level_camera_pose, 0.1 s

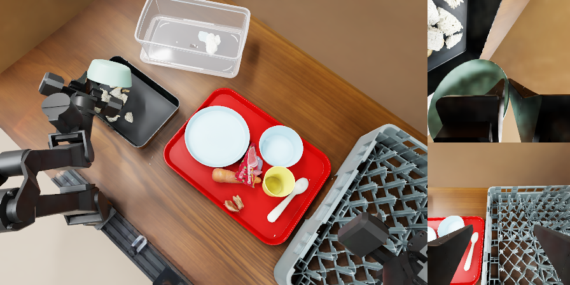R 311 468 -9, 48 64 60, 77 1 -63, 86. L -327 638 392, -10 21 97, -75 -66 6, 3. Camera 762, 1 95 31, 100 -1 0
R578617248548564560577501437086 L418659348490521597425434506003

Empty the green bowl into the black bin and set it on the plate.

L418660347489522597423437506000
